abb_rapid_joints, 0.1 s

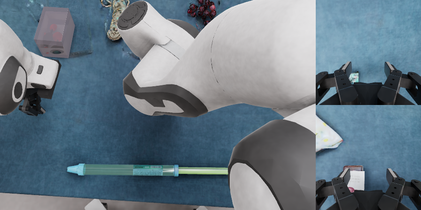R joints 3 15 22 -133 -35 130 98, 450 -110 88, -1 -39 -92, -100 4 0, 68. L joints 10 1 -5 -156 1 158 53, 400 283 75, 0 1 -100, -100 7 0, 62. Camera 101 -56 843, 37 3 -93, 7 -100 0
T_ROB_R: MoveAbsJ [2.6,14.9,22.0,-132.7,-34.9,129.9,98.3], vmax, fine, tool0;
T_ROB_R: g_MoveTo 68.4;
T_ROB_L: MoveAbsJ [10.0,1.4,-5.3,-156.3,0.9,157.9,53.1], vmax, fine, tool0;
T_ROB_L: g_MoveTo 62.2;

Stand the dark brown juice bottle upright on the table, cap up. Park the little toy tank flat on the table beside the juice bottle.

T_ROB_R: MoveAbsJ [6.0,19.9,22.3,-125.8,-35.5,124.1,101.2], vmax, fine, tool0;
T_ROB_L: MoveAbsJ [11.5,4.0,-4.4,-153.2,0.4,157.2,56.4], vmax, fine, tool0;
T_ROB_L: g_MoveTo 62.4;
